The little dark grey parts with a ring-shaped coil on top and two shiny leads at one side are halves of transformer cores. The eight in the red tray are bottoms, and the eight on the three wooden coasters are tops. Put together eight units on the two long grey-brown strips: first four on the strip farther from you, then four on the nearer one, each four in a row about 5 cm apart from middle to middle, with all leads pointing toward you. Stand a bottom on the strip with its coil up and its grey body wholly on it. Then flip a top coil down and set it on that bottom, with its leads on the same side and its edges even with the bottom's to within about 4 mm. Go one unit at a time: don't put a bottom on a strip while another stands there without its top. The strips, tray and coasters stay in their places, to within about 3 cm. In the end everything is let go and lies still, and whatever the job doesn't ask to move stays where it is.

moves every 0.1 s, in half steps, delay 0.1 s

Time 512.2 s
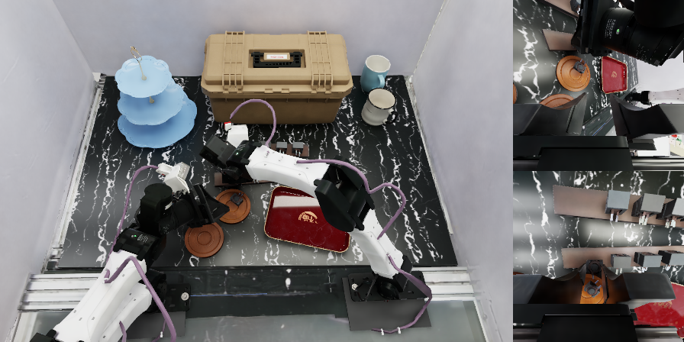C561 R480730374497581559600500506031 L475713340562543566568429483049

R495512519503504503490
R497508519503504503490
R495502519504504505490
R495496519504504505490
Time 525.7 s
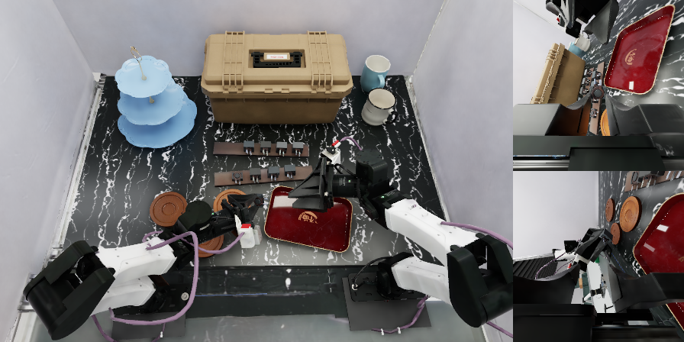C561 R520694341405523518524597500058 L501709344591514540515577438030

L532444468558544488490
L530444467558542488490
L529442465557542486490
L528444463558542488490
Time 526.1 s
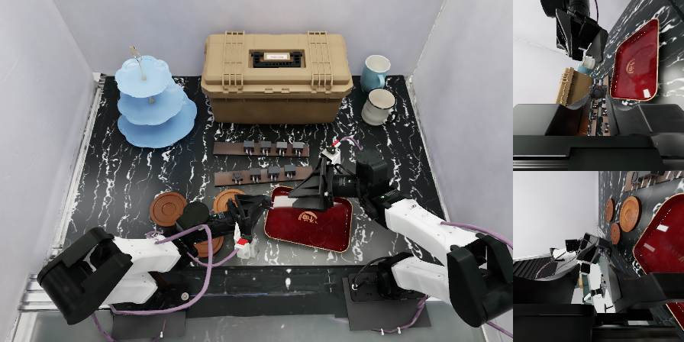C561 R520694341405523518524597500058 L506705340597505524507589455030

R508492493496498510500 L524448464556542488490
R517486483491496521500 L522448463556542488490
R519482473491492532500 L523450465556542488490
R517472467494488539500 L523450467558544488490
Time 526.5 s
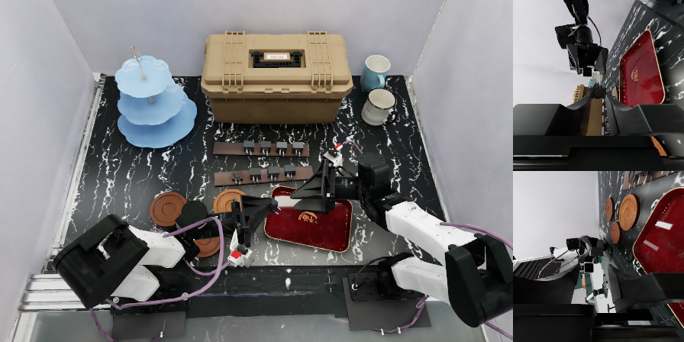C561 R523696340404521519519598493058 L509701336600499507502596473030

R498464473502488532500 L520450475551538488490
R486460482507490523500 L516454481545532488490
R478456489515492516500 L511462485533522491490
R477466490515494511500 L507472491521514494490
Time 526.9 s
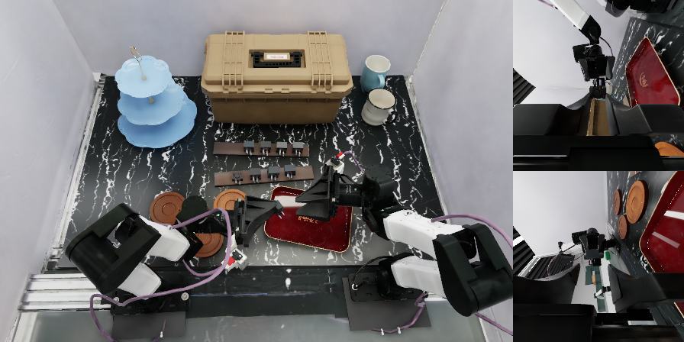C561 R523694338402510516509599489058 L512697333600496492503600492030

R470480490511496506500 L505480496513508495490
R469484493509498505500 L504482500509506496490
R473486498508500503500 L503484503507504495490
R475486502508502503500 L503486503505504496490
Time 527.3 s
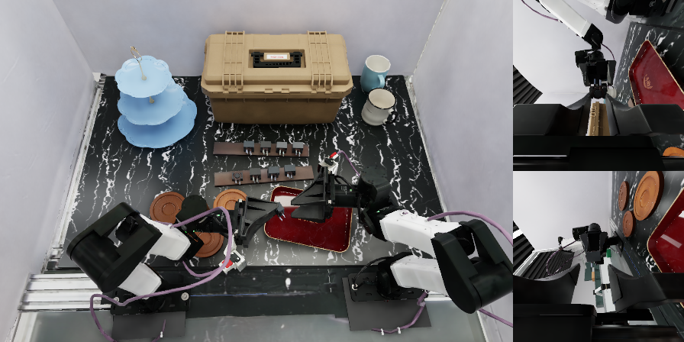C561 R520694335401509511508599490058 L512696331599495488504600496030

R477486503510504503500 L502488506
R475484502510504503500 L501492504
R480484504510504503500 L501496502
R479482506510504503500
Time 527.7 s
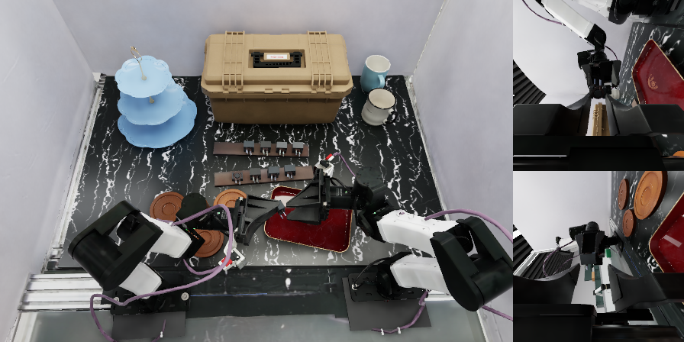C561 R517694334401510512509599490058 L512694332599494487506600498030

R479482506510504503500
R478482504510502503500
R481482506508502503500
R483480505508500503500
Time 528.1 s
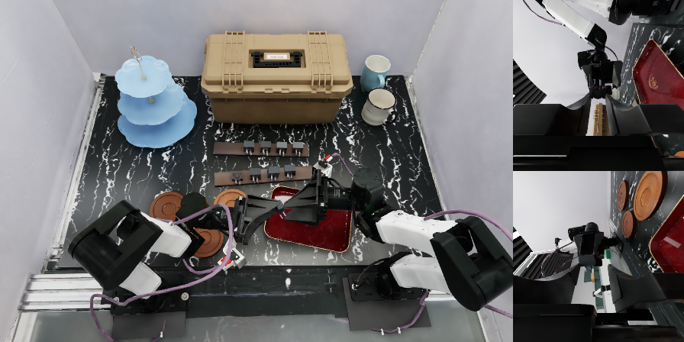C561 R517695334401510513509599490058 L512694332599494487506600498030

R484480504508500503500
R484480502510500504500
R484480502510500504500
R484480502510500504500
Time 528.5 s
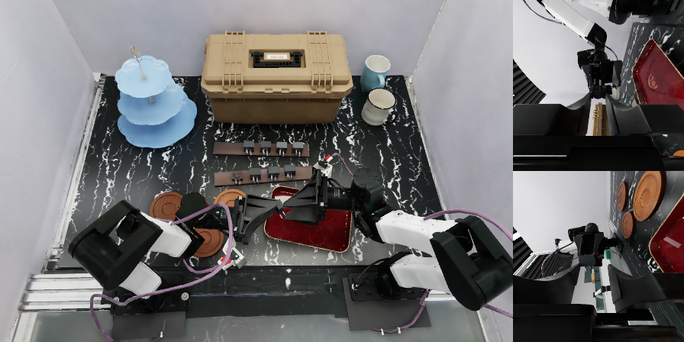C561 R516695334401510514509599490058 L512694332599494487506600498030

R486480502508500503500
R486482502508498503500 L502504499
R486482502508498503500 L502504499
R486482502508498503500 L502504499
R486482502508498503500 L502504499
R487482501508498503500 L501504497
R487482501508498503500 L501504497
R487482501508498503500 L502504499
R487482501508498503500 L501504497
R487482501508498503500 L501504497
R514478509508498503500 L501504497
R537474517508498503500 L501504497
R554470521508498503500 L501504497
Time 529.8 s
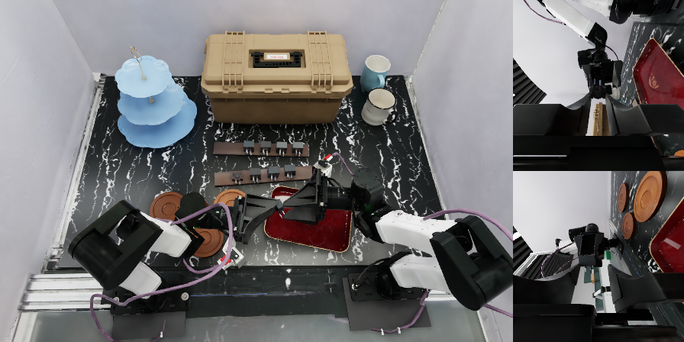C561 R517694335402510514509599490058 L512694332599494487506600498030

R545472516509496505500
R518478497510492503500
R497486488508488503500
R487488490507492501500
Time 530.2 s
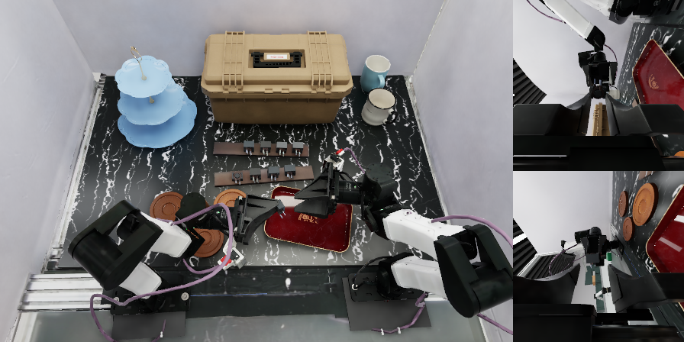C561 R523692338402509517507599489058 L512694332599493487506600498030

R484488491510492503500
R475486493510494503500
R473486496509498501500
R476484499512500502500
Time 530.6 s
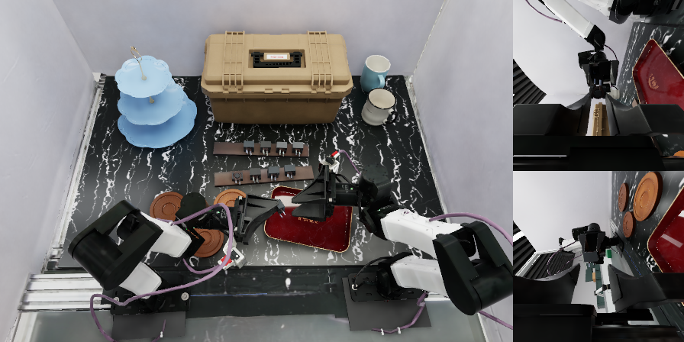C561 R520693336401510512508599489058 L512694332599494487506600498030

R478482504512502502500
R481484507510504503500
R479484506510504503500
R483484507510504503500
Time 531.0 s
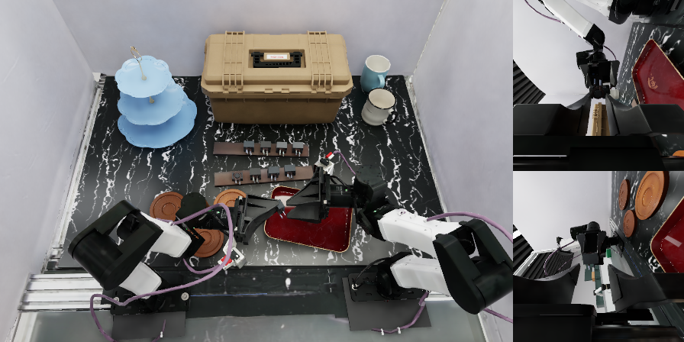C561 R517693335401510512509599490058 L512694332599494487506600497030

R483484507510504503500
R481482507510504503500
R483482507510502503500
R486482508510502503500
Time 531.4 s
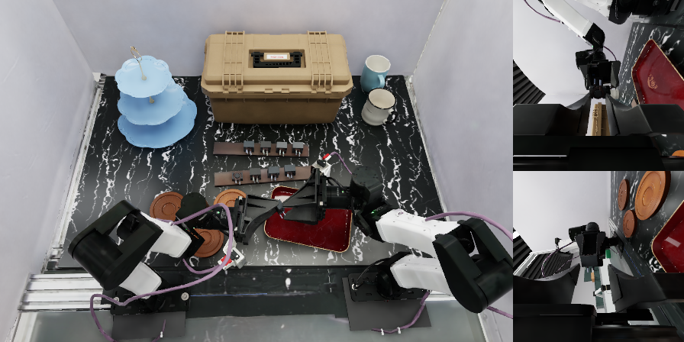C561 R515693334401511512510599490058 L512694332599494487506600497030

R494484511508502503500
R496484510508502503500
R495484509508502503500
R495482509508502503500
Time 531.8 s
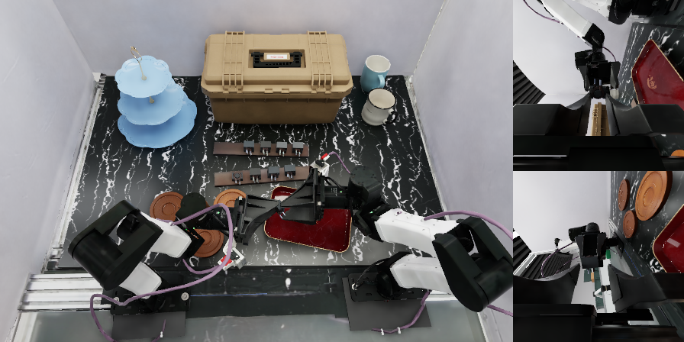C561 R515693334401511512510599490058 L512694332599494487506600497030

R497484508508502503500
R497488503507500501500
R500492500
R499496498
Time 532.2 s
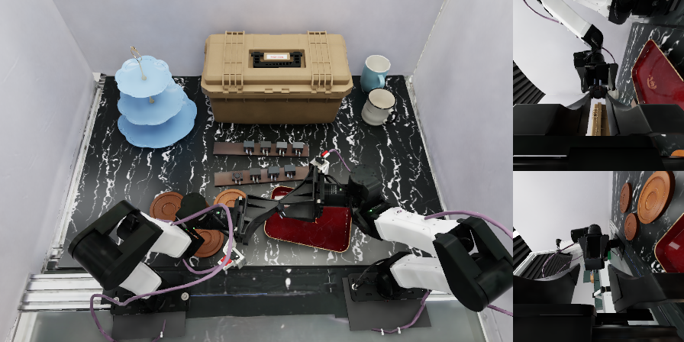C561 R514692335401510513509599492058 L512694332599494487506600497030

hold
hold
hold
hold
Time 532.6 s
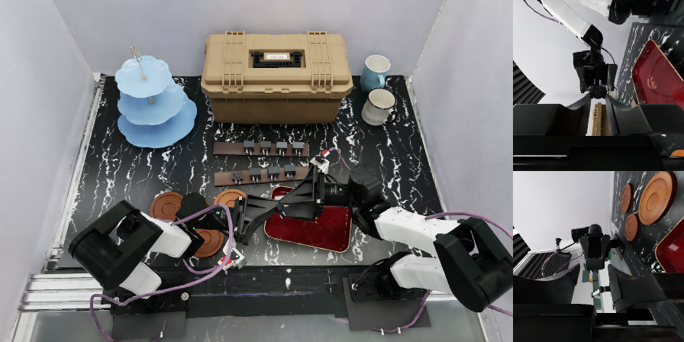C561 R514691335401509513509599494058 L512694332599494487506600497030

hold
hold
hold
R500502500498500501462
R500502500498500501462
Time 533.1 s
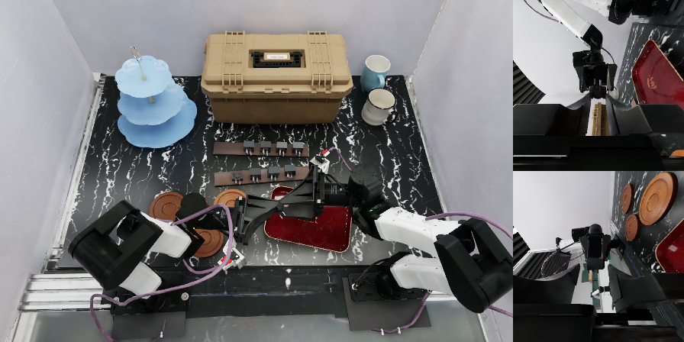C561 R514691335401509513508599495049 L512694332599494487506600497030

R500502500498500501472
R500500500498500501491
R500500500498500501491
R500500500498500501491
L500500500501500502520
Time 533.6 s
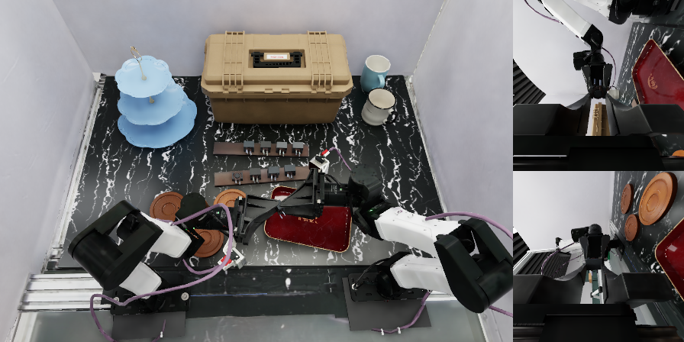C561 R514691335401509513509599495030 L512694332599494487506600497030

L500500500500500500520
L502500499500500500517
L501500502
hold
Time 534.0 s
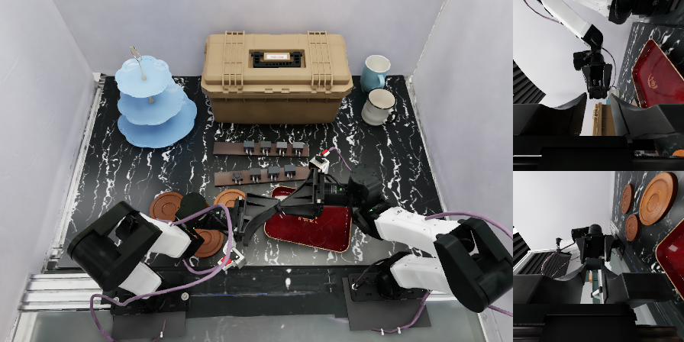C561 R514691335401509513508599494030 L512694332599494487506600498048

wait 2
R509502501 L496502500
R515502500 L489502500
R525502503 L482502499
R533502502 L475502497
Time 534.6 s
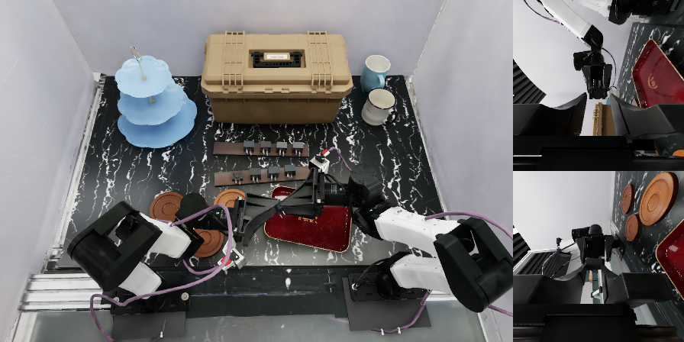C561 R515691336401509514508600494030 L512694332599494487506600498048

R529504501500500494490 L451500485
R519508499501500487490 L431494472
R510512498502498484490 L434490464
R496516510509500473490 L458486471504506499500
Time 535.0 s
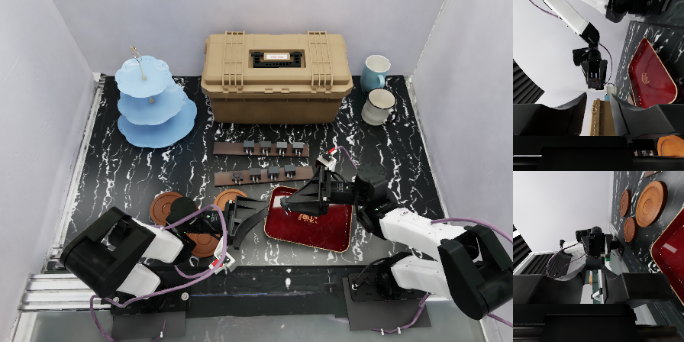C561 R518691337402512516511599494030 L503695330599494491506600497048

R484518526513504462490 L484492483500506500500
R472524537517508450490 L494502491496504501500
R464536540518510443490 L497508497493502503500
R464552545517512439490 L497510497493502503500
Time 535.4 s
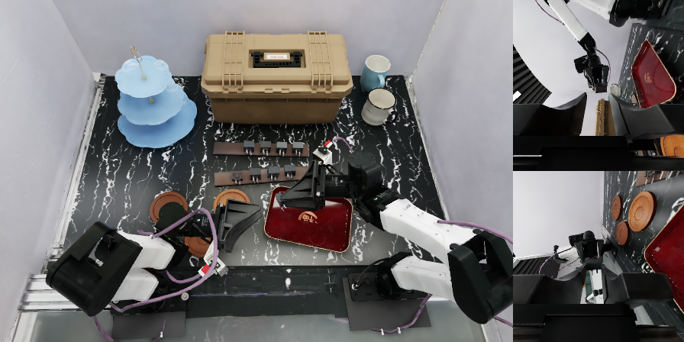C561 R512690341405525518525597502030 L501693328599493488507600500048

R466566548513514436490 L497510499493502503500
R469566551514516434490 L496508500494502502500
R470556553517516435490 L496506501
R471548552520514436490 L498506501
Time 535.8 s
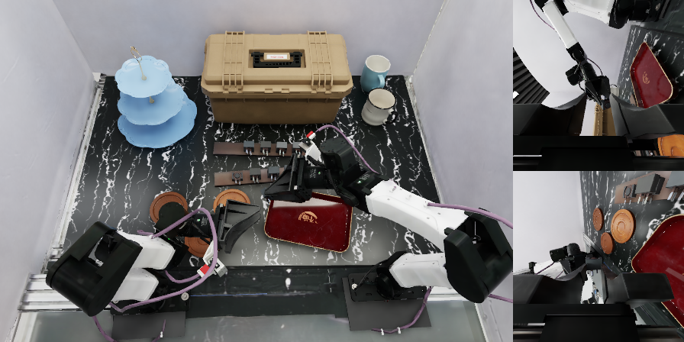C561 R503697347416548525551586505030 L501694328599494488506600498048

R474546554522514437490 L500504500
R479548554520514436490
R479546554521514435490
R481542555521514435490
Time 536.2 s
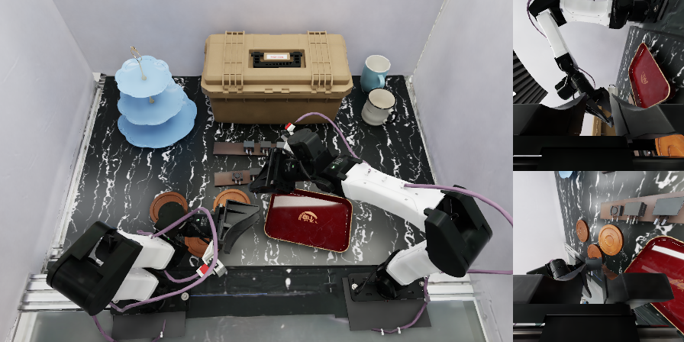C561 R494703354432566534572569509030 L501694327599494487506600497048

R482540552521514435490
R486538551521514435490
R489536552521514435490
R492536551521514433490
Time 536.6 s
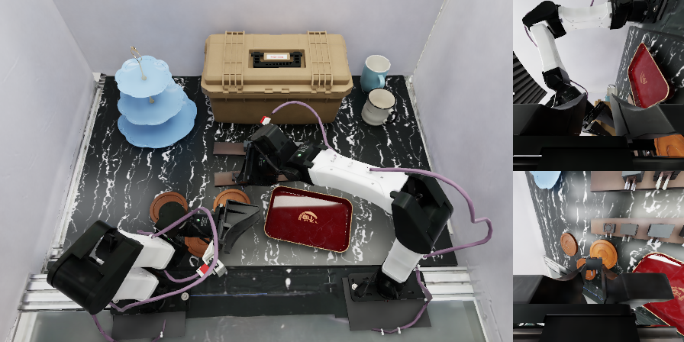C561 R485708362452577543587548510030 L501695328599494487506600497048

R494534550519514434490
R512524534515510446490
R518522529515510446490
R527516524513510445490
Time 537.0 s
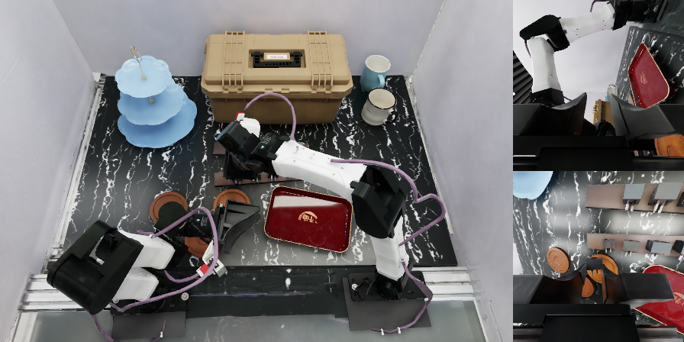C561 R478714368472582551596527509030 L501694328599494487506600497048

R519506527513510452490
R522514517511508457490
R535522507509506458490
R537514507507506465490
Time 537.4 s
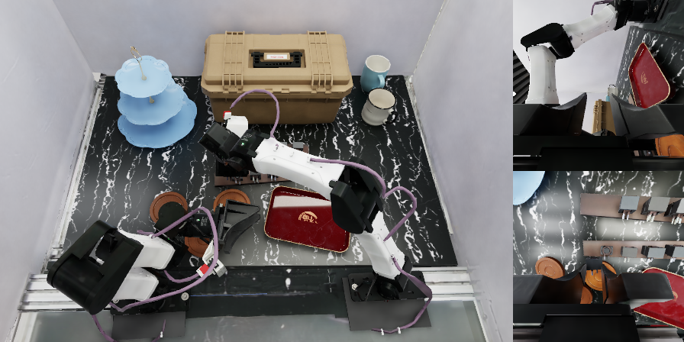C561 R475717371486582556599512507030 L501694327599494487506600497048

R533510506507504474490
R531508503504504479490
R529508501504502483490
R527508502503502486490
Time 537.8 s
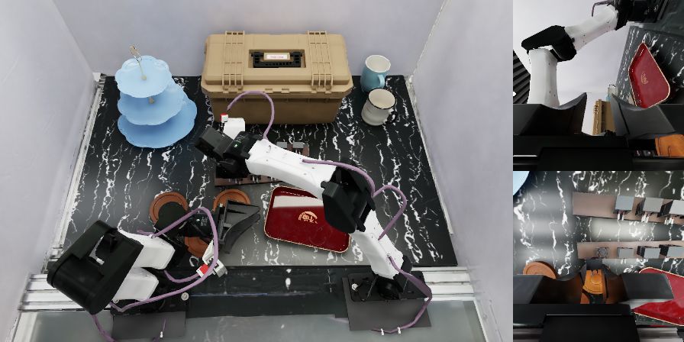C561 R476719372491582557600507506030 L501694327599494487506600497048

R526512500503502486490
R526520500503502486490
R526518500501502487490
R524514501501502487490
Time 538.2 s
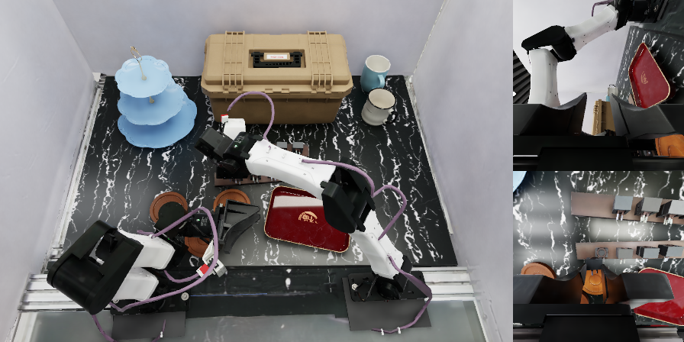C561 R477721372492582557600506506030 L501694327599494487506600497048

R520508501502500488490
R520506503502500488490
R520506503502502488490
R520506503502500488490
R520506501502500488490
R519504499503500490490
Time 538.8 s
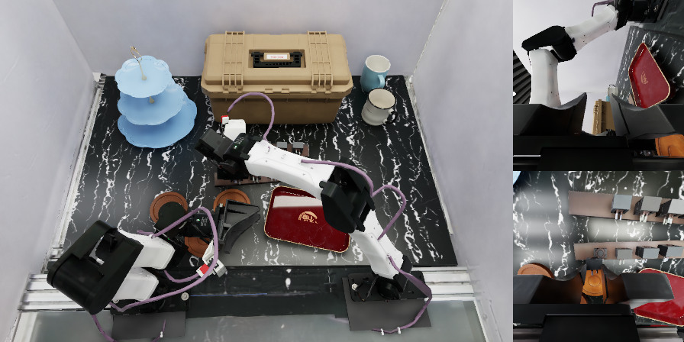C561 R477721372493582558600504505030 L501694327599494487506600497048

R516504498501500491490
R512504497500500494490
R507500497
hold
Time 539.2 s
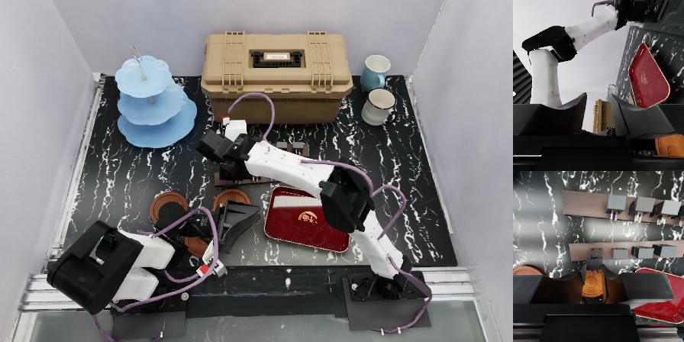C561 R479722372497581558600500505030 L501694327599494487506600497048

hold
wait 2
R499506507503502501490
R500510515
R499510518505504502490
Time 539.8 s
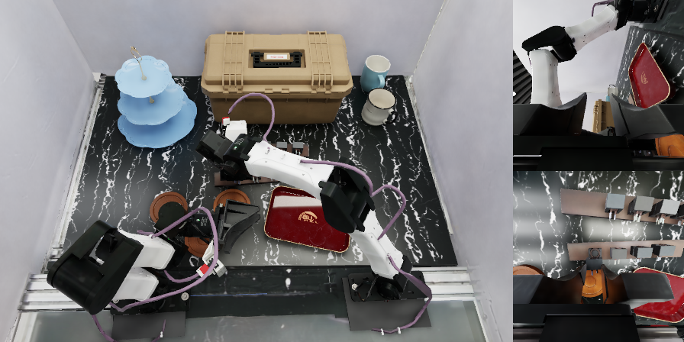C561 R480723372498582558600499505030 L501694327599494487506600497048

R496512521505504502490
R497516525505506502490
R495518526505506502490
R497518525503506503490
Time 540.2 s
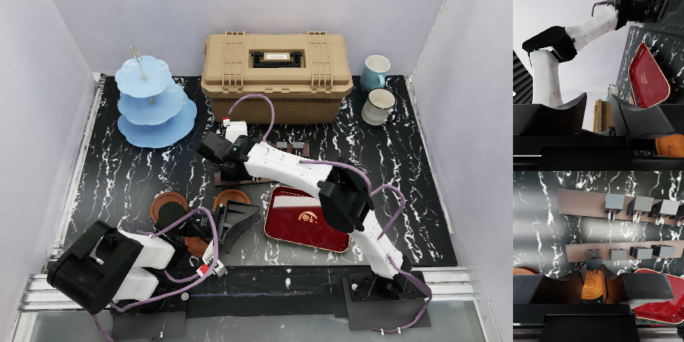C561 R480724373499581559600498505030 L501694327599494487506600497048

R496516523504506505490
R496514521504506505490
R494512517504506505490
R496510517502506506490
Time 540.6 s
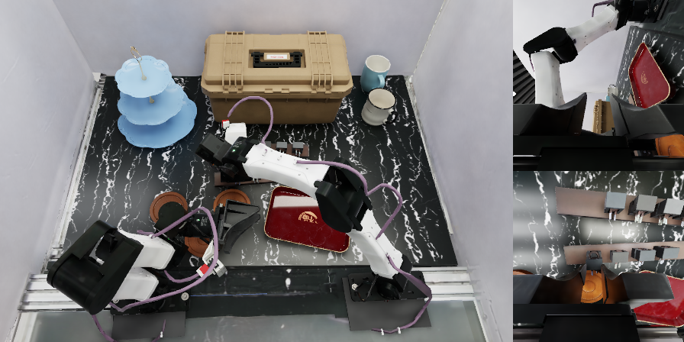C561 R480726373499581559600497504030 L501694327599494487506600497048

R498508516502506506490
R498506516502506506490
R496504517502504506490
R496502517502504506490
